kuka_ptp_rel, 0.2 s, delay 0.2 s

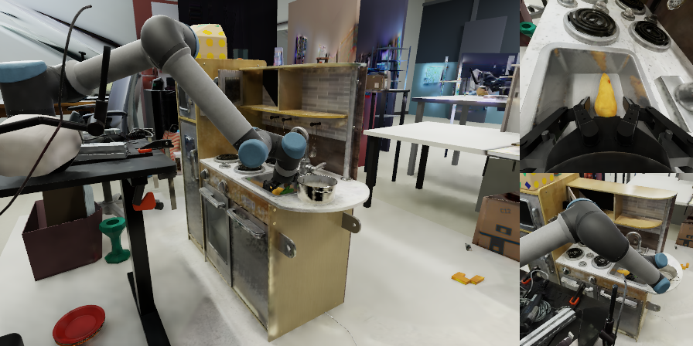R joints -217 -17 65 -122 -52 -133, 736 -199 33, 20 63 -75, 98 -7 20, 66. Camera 150 -1117 437, 46 84 -30, 87 -48 0

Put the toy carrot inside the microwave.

PTP_REL {A1 0.05, A2 0.10, A3 -0.01, A4 -0.14, A5 0.01, A6 0.06}
GRIP(66.3)
